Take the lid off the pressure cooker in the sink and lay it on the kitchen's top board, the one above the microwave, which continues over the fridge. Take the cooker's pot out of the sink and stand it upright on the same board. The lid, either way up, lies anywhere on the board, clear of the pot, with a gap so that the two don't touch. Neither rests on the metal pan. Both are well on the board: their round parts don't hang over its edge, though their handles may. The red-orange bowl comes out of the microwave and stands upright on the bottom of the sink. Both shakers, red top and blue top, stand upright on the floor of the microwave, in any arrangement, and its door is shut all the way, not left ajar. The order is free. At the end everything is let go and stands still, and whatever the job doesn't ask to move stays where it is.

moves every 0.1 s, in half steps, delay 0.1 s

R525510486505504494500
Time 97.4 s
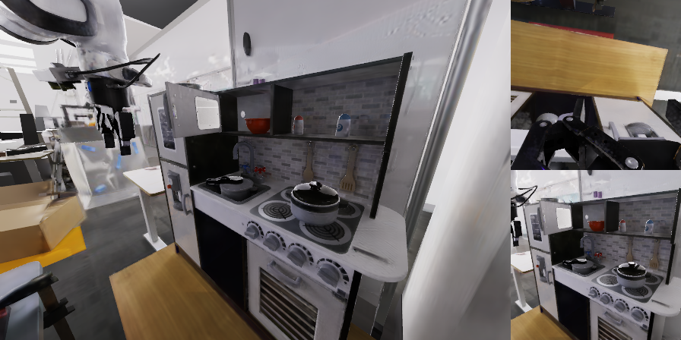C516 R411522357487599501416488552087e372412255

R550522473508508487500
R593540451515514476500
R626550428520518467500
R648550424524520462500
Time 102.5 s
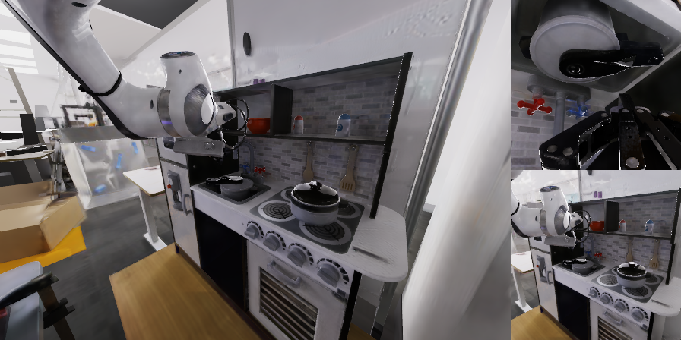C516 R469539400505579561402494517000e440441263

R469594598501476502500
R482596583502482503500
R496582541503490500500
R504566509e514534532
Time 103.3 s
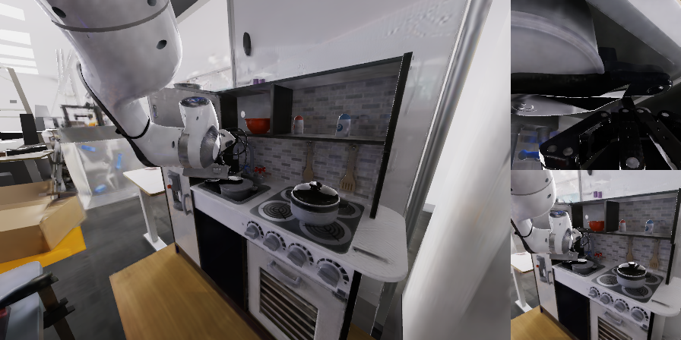C516 R461558410495578562400492502000e449456272

R479496401
R487494395498504497500
R501494394496506498500
R509494396496506498500
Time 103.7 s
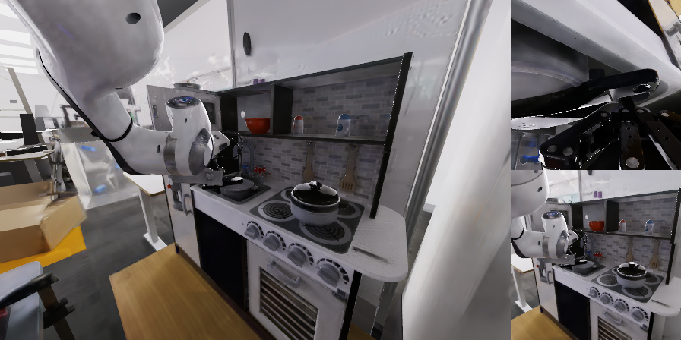C516 R459558399495578562400492502000e447452266

R519488406
R526484411
R517466432500504497500
R506450451499506498500
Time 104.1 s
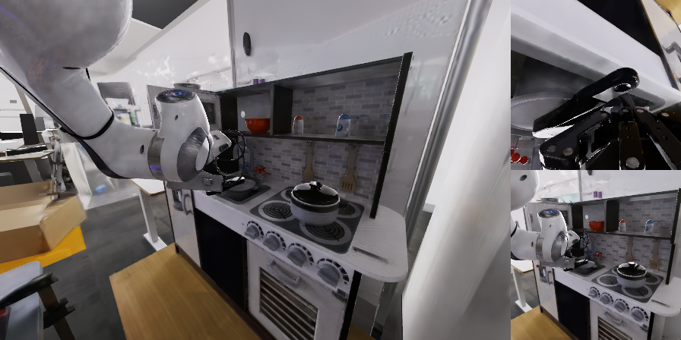C516 R462557388496578562400493504000e446449257

R502452473500520497518
R506460485499534496518
R514468489500550493532
R527466492499558488523e316344715
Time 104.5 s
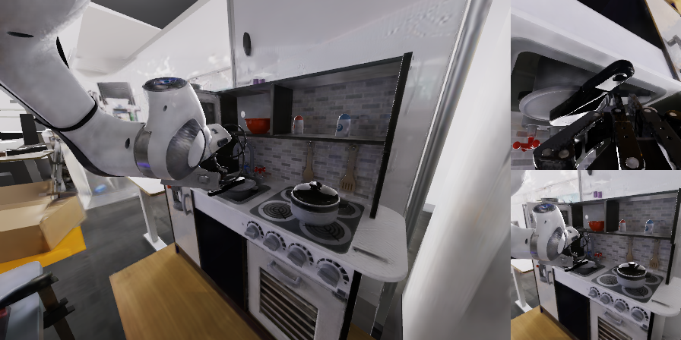C516 R465553382501576565401491511017e441443255

R540444497500566483531e294358706
R551416502503572478522e288382674
R552408496506570478524e307408627
R546414488506564478515e334432589
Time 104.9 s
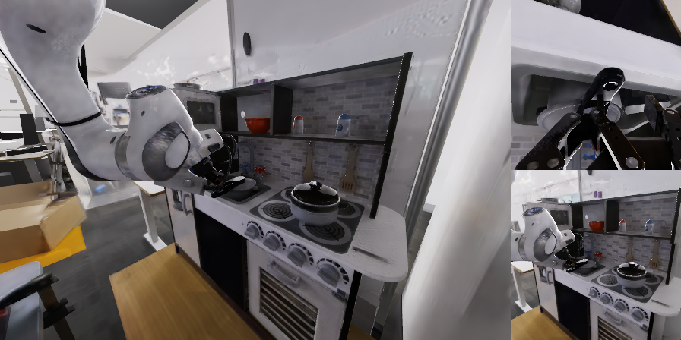C516 R467555384517578560407494535052e425430280

R532430479507544482507e383454547
R519450476506526488500
R515466474504514492500
R521478472502510493500
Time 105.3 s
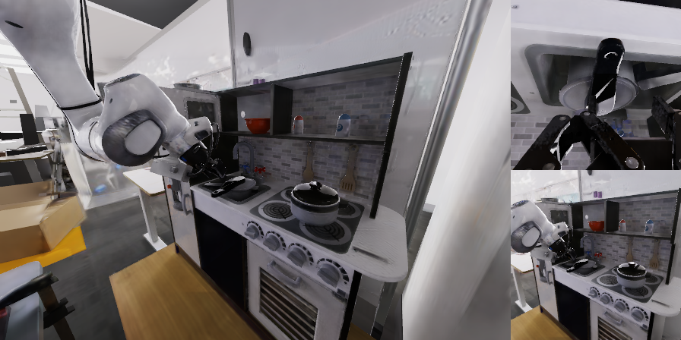C516 R469548385533576556415498552063e409424291

R516480478504508495500
R510478487504506495500
R506478491504504495500
R502480493
